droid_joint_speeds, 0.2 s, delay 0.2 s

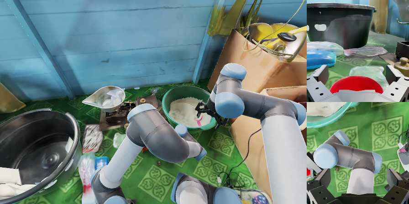R joints -204 -116 117 -88 -89 19, 326 -216 440, -4 3 -100, -68 -73 1, 85. L joints -238 -52 106 -60 -53 -176, 405 110 114, 8 99 -9, 100 -9 0, 85. Camera -43 71 1008, 66 -4 -75, -4 -100 1

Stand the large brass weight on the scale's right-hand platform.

[0.00, 0.00, 0.00, 0.00, 0.00, 0.00, 0.00, 0.01, -0.04, 0.03, -0.05, -0.01, 0.03, 0.00]
